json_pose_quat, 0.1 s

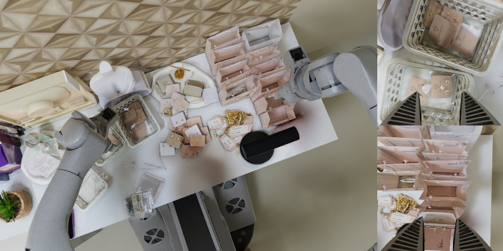R 513 -395 227, 10 1 -100, 0 -100 -1, 48. L 582 172 85, 0 -1 -100, -86 -51 0, 64. Camera 388 -42 1386, 11 -4 -99, -35 -94 0
{"right": {"position": [0.513, -0.395, 0.227], "rotation": [0.003, -0.999, 0.001, -0.048], "gripper": 0.048}, "left": {"position": [0.582, 0.172, 0.085], "rotation": [0.004, 0.869, -0.495, 0.002], "gripper": 0.064}}

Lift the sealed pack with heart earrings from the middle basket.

{"right": {"position": [0.511, -0.395, 0.227], "rotation": [0.002, -0.999, 0.000, -0.046], "gripper": 0.044}, "left": {"position": [0.581, 0.173, 0.085], "rotation": [0.005, 0.870, -0.493, 0.002], "gripper": 0.063}}
